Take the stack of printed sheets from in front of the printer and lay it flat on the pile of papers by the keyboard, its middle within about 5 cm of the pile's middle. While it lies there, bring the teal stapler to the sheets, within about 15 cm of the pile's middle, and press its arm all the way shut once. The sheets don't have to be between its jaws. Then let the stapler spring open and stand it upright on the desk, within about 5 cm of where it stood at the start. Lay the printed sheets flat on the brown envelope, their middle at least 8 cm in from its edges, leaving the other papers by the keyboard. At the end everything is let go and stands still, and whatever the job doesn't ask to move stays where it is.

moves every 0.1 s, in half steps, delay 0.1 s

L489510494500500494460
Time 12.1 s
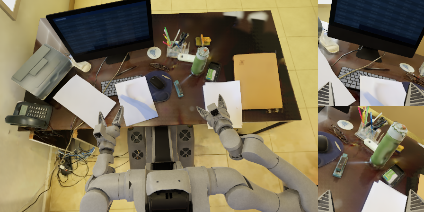C571 R564745341494564576585463538118e628711232 L434754335493537593594471518119e416706173

L478518490499500487460
L460532481498498476460
L452542475499498470460
L458534480498496478462
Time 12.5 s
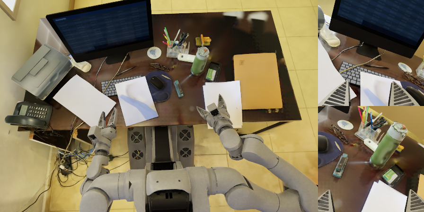C571 R564745341494564576585463538118e628711232 L428760332500538593588457518042e418702171

L458534480498496478486e524498488
L453538476499498470500e523502489
L462534482498498478500
L464534482498498478500
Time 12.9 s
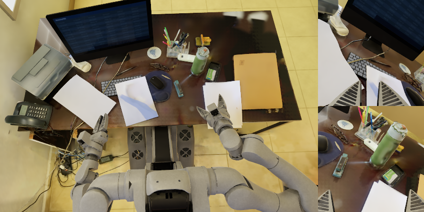C571 R564745341494564576585463538118e628711232 L420766328504539592580443520027e420701169

L457538478499500470500
L464534482497500480500e506518502
L466536483497500480500e506524507
L458538480499498470500
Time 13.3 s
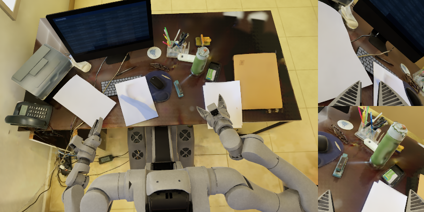C571 R564745341494564576585463538118e628711232 L412772324511539592569430521027e419702170

L463532484500498478500
L465532485500500478500
L458536480499500470500
L466532483498500478500
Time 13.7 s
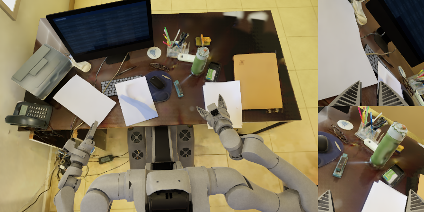C571 R564745341494564576585463538118e628711232 L404779320517536592554419522027e415705173

L465532485498500478500e477518521
L459534483498500471500e468520529
L464528487500500478500
L472522489500500483500
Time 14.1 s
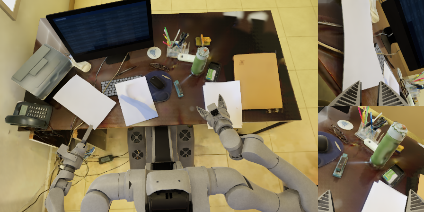C571 R564745341494564576585463538118e628711232 L396786316522535591540412524027e409707177

L474520490499500480500
L476522489498500482500
L482518491499500485500
L485512494500500487500
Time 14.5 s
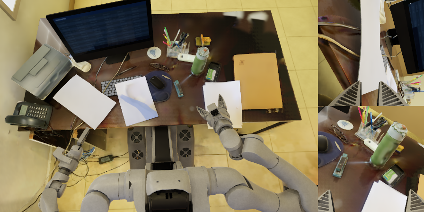C571 R564745341494564576585463538118e628711232 L391790314526532591529408525027e405709182

L492506499500500494500
L496504500500500496500
L496506499500500494500
L494506498501500492500
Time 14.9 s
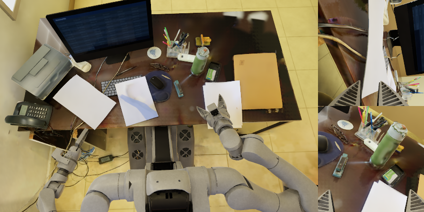C571 R564745341494564576585463538118e628711232 L389791313527532591526407525027e402709184

L494504498500500494500
L494504498500500494500
L494504498500500494500
L496502499
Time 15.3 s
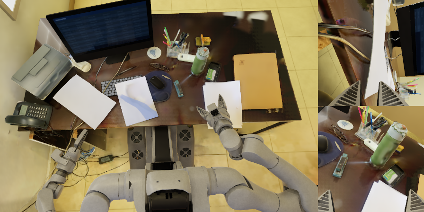C571 R564745341494564576585463538118e628711232 L388793312528531591522406525027e401710186

hold
hold
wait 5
L504506517
L508510531
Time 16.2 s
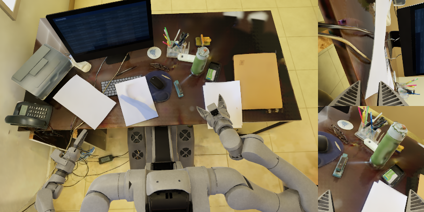C571 R564745341494564576585463538118e628711232 L388793313529530591521405525027e400711187

L507508543
L508506548
L508502548
L508498546
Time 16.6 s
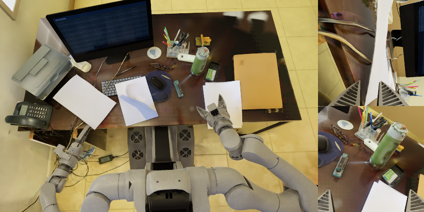C571 R564745341494564576585463538118e628711232 L391795321529531591521406526027e400715190

L507496543
L507496543
L503488531515500499500
L500480517529500496500
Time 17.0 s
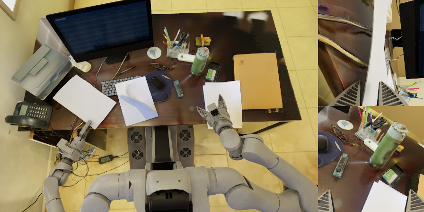C571 R564745341494564576585463538118e628711232 L394794328530526592520404521027e400719194

L492488505528500500500
L490492505524500505500
L490496505513498505473
L492500504504498501473
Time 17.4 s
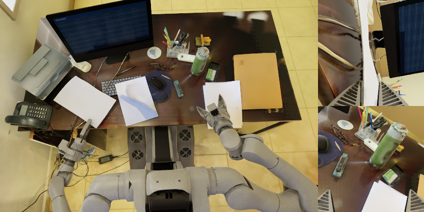C571 R564745341494564576585463538118e628711232 L393792329530511595519402505008e400723198

L496502500499500502492
hold
hold
hold
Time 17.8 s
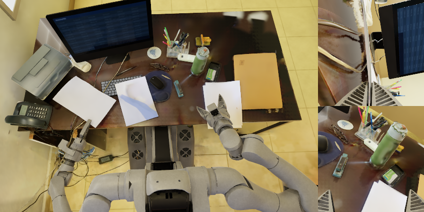C571 R564745341494564576585463538118e628711232 L393792329530511595520402505004e400724198

L509492493506500500496
L518484485513500500497
L527484478511500500497
L530488477
L527492478
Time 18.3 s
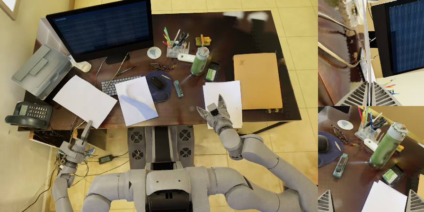C571 R564745341494564576585463538118e628711232 L397788326530505595519402499004e403724195

L520494482
L514494486
L508498490
L505498493
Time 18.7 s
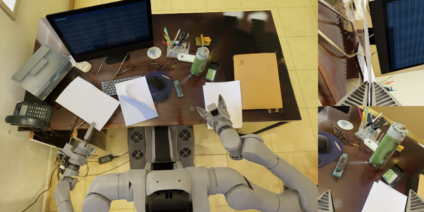C571 R564745341494564576585463538118e628711232 L401787323530505595519402499004e405723192

L507496494
L507496492
L507496492
L507498494
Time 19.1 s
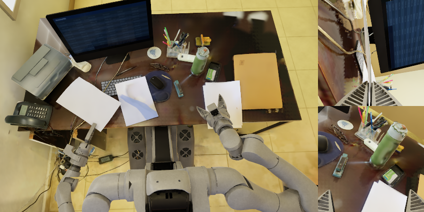C571 R564745341494564576585463538118e628711232 L403787322531505595519402499004e406722190

L507498494
L504498495
hold
hold
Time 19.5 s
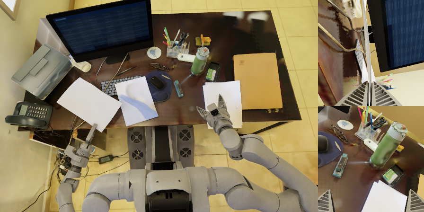C571 R564745341494564576585463538118e628711232 L404786321530505595519402499004e407722189

hold
hold
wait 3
L524496498500508500497
L548494499500516500497
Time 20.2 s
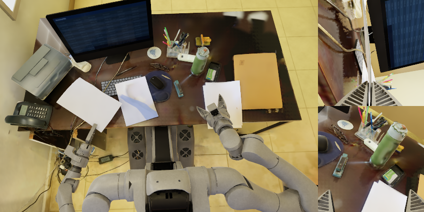C571 R564745341494564576585463538118e628711232 L405786321531505595520402499004e406722189

L569492498500524500497
L578490497500528500497
L580490498501528498497
L552494498499518497497
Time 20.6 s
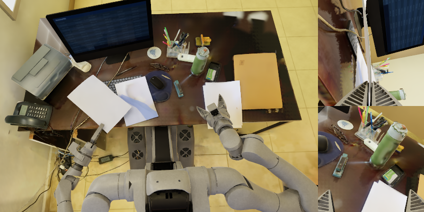C571 R564745341494564576585463538118e628711232 L419785320547505588520402495004e402720192

L552494503501518498497
L569496504500524500497
L580494504500528500497
L552494504501518498497
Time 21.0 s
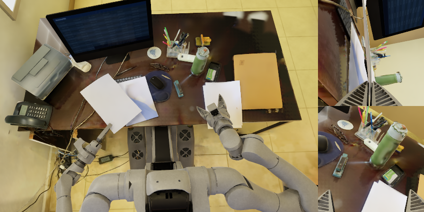C571 R564745341494564576585463538118e628711232 L431784321559506580519402493004e399720196

L549498506499518497497
L566504506497524497497
L574504508499526497497
L544502508501516498497
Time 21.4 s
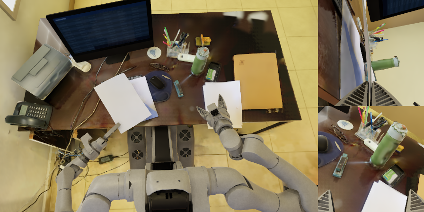C571 R564745341494564576585463538118e628711232 L443785321570506571517402491004e395722203

L536504507499514497497
L543512505497516497497
L540510507496516499497
L531506507498512499497
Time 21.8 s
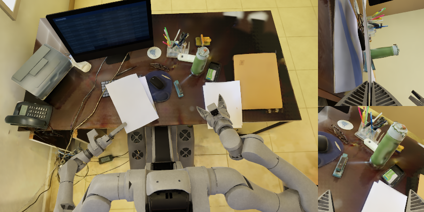C571 R564745341494564576585463538118e628711232 L450787323577505564515402491004e394724209

L522506504498508499497
L512510502
L508514501499504497497
L508514501
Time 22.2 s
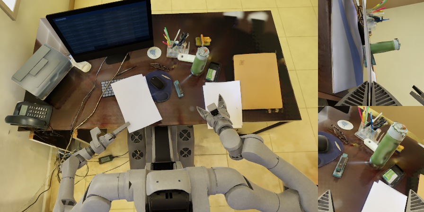C571 R564745341494564576585463538118e628711232 L454789323579506560514401491004e393726213

L505510504
L503508503500502500497
L501508503
L501510503
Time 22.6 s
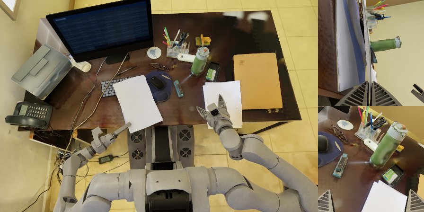C571 R564745341494564576585463538118e628711232 L455791323580506560514401491004e393727215

L500510500
L499506502
hold
hold
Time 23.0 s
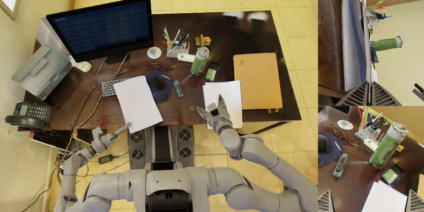C571 R564745341494564576585463538118e628711232 L455792323580506559514401491004e393728216

hold
hold
L500502500495500502523
L500502500492500505523
L503500497481500510516
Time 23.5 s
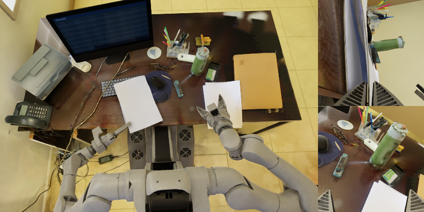C571 R564745341494564576585463538118e628711232 L454793324580509560516402493023e393726214

L505502493475498514500
L509504486474500514500
L510506485472500513500
L502502484477500511500
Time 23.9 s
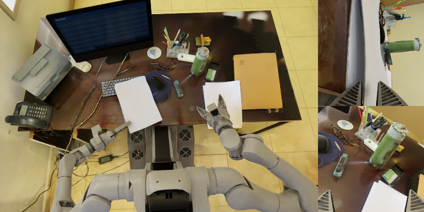C571 R564745341494564576585463538118e628711232 L453794325576529558527404511024e392722209

L497502480485502507500
L486502474490502503500
L479498471
L473496469500498496500
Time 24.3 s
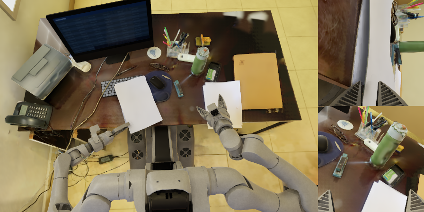C571 R564745341494564576585463538118e628711232 L450794321575535556530406517024e391718206

L468500467501496496500e494474483
L464498465504486491500e509482465
L463496469505480487500
L477500476504484489500
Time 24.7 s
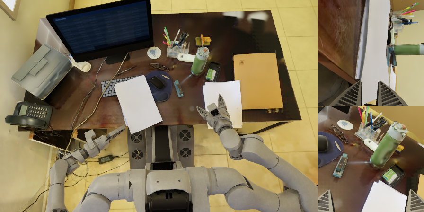C571 R564745341494564576585463538118e628711232 L444792316572528563523404516024e392716202

L478498483504486491500
L478494485504486491500
L480496484503486493500
L483498487505488493500
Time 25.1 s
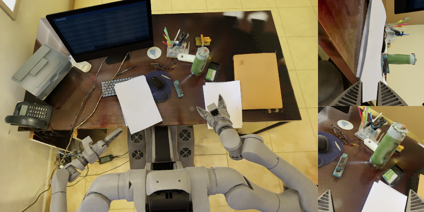C571 R564745341494564576585463538118e628711232 L440791313567521571515402515024e396716196

L487498489502490494500
L492502493501494496500
L494498493501496496500
L492498493501494496500
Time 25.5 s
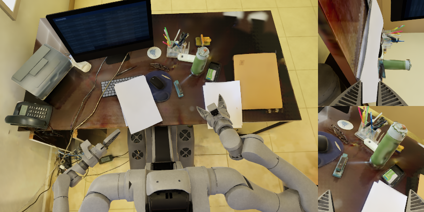C571 R564745341494564576585463538118e628711232 L438790312565517574511402513024e398716193

L490498492501494496500
L490498492501494496500
L494500493
L498502495
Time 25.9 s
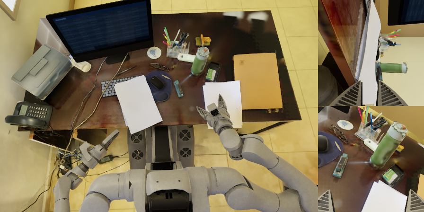C571 R564745341494564576585463538118e628711232 L436790311562515577509401512024e399717192

L499502497
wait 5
R501502503e498502499
R504506508500504504500e496512499
R506514517499506508500e491524496
R508518529500510513500e485536499
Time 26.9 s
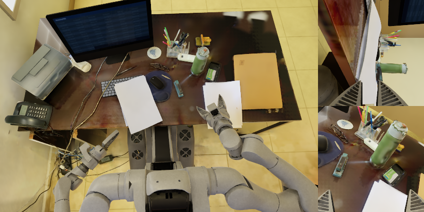C571 R564747342494565576587466536118e627714232 L436790311562515577509401513024e399716192

R509524538501512515500e479546499
R507530543503512516500e473554498
R498538544501512520500e467558503
R490542545499512521500e462562509
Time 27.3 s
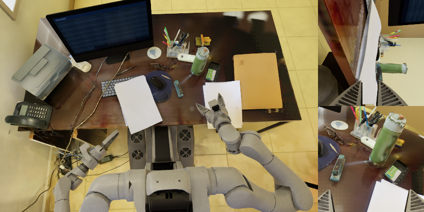C571 R564756349492565576592476530118e622723232 L436790311562515577509401513024e399716192

R480546548499512519500e460562517
R468546550502510518500e455562517
R456546548502506518500e452560519
R442544542500502517500e451554522
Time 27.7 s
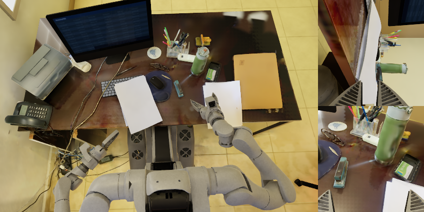C571 R557768356488565575596488525118e614735234 L436790311562515577509401513024e399716192

R435540538499500515500e453548527
R432532534501498513500e456542526
R435524531502496511500e462534522
R441520521501496509500e466526522
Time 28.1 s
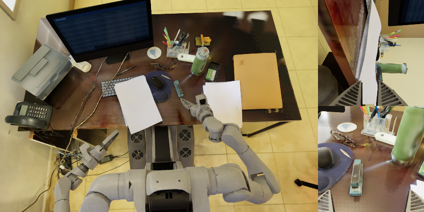C571 R543777362481565574596497527118e605743238 L436790311562515577509401513024e399716192

R453512517500498506500e476520519
R470506512e484512513
R490498509e493504506
R499498504
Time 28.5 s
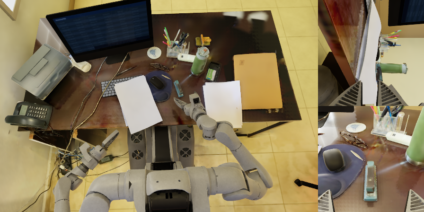C571 R537779364478565573596500529118e602747241 L436790311562515577509401513024e399716192

hold
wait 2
R497504507500500500493
R498510512500500500493
R497512520498500499485
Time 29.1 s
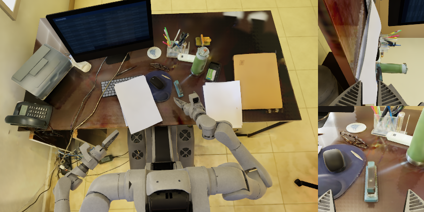C571 R537780365478565573596500528111e601747243 L436790311562515577509401513024e399716192

R494516521496500499485
R496512518496500499485
R494512517498500499485
R493516519496500499485
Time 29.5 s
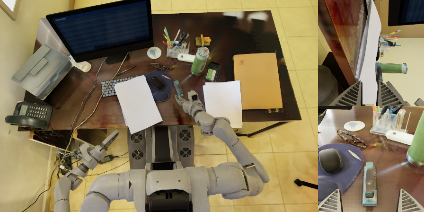C571 R535783368479566572596500528084e599748247 L436790311562515577509401513025e399716192

R496512518496500499485
R496512518498498499485
R493518519496498499485
R496514518496500499486e486506520
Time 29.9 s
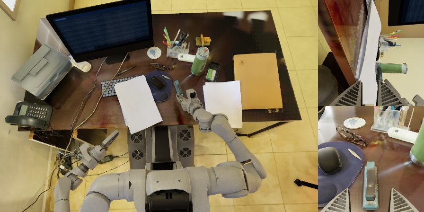C571 R535786372479568570596500529059e597749251 L436790311562515577509401513025e399716192

R495510519498500499492
R491516518496500500500
R496514516
R494512517
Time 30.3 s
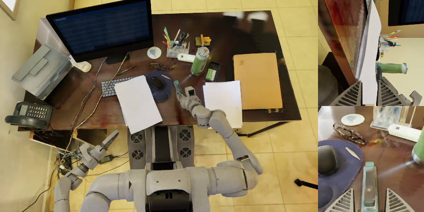C571 R534789375480570569596500528050e595750256 L436790311562515577509401513025e399716192

R491516518496500499500
R496512518
R494508515
R493510512498498499500e504496518
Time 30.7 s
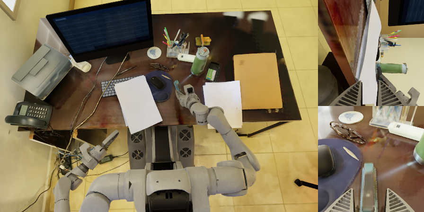C571 R533792378480571567596500528050e593751259 L436790311562515577509401513025e399716192

R496504509498500499493e504496517
R500498504500500500493
R500500500500500500485
R498502499500498500485
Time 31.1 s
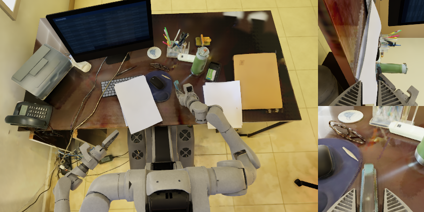C571 R533792380481571567596500528037e593750261 L436790311562515577509401513025e399716192

R496502499499498502485
R498500499500500500485
R502500501500500500486
R498500499500500500488
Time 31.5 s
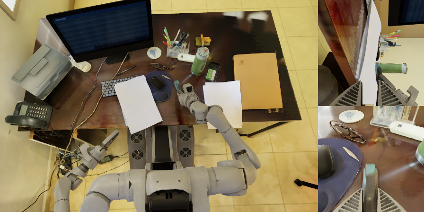C571 R532792379480572567596500528020e594750261 L436790311562515577509401513025e399716192

R498500499500500500493
R500500500500500500493
R500490500502500501493
R500478500
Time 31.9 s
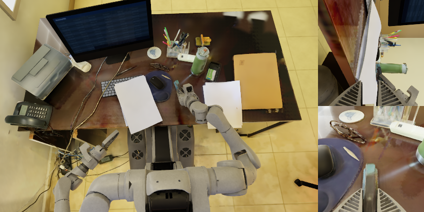C571 R532792379480571567596500529020e594750261 L436790311562515577509401513025e399716192

R502468501504500501490
R501466503506500502490
R502466501506500502490
R503470499506500502490
